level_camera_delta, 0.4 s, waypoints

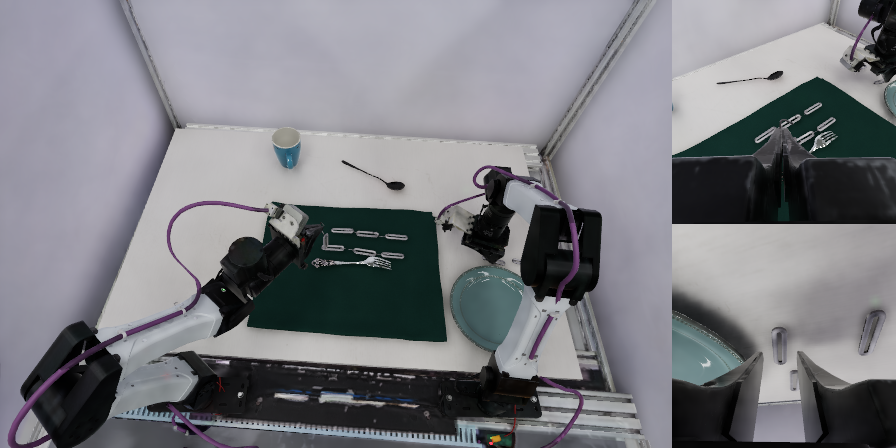R 406 903 502, -1 100 -2, 35 2 94, 32. L -30 710 451, 65 2 76, 76 0 -65, 1. Camera 930, 1 84 55, 100 -1 0

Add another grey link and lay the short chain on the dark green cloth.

R503507499501500499493 L500500500500500500499
